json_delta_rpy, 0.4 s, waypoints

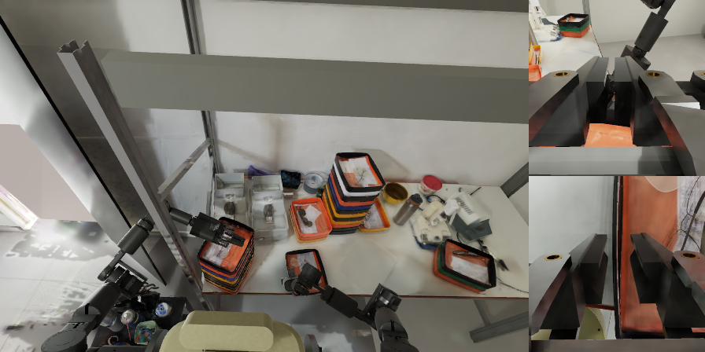R 415 -204 53, 44 1 -90, 20 -98 9, 18. L 450 31 351, -22 -92 -31, -97 23 0, 4. Camera -56 -48 1344, 66 -1 -75, 3 -100 3

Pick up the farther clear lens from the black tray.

{"right": {"position": {"x": 18.5, "y": -6.1, "z": 33.8}, "rotation": {"roll": -1.4, "pitch": 4.9, "yaw": 19.2}, "grip": 0.30}, "left": {"position": {"x": -0.1, "y": 0.1, "z": 0.0}, "rotation": {"roll": -0.1, "pitch": -0.3, "yaw": 0.0}, "grip": 0.08}}
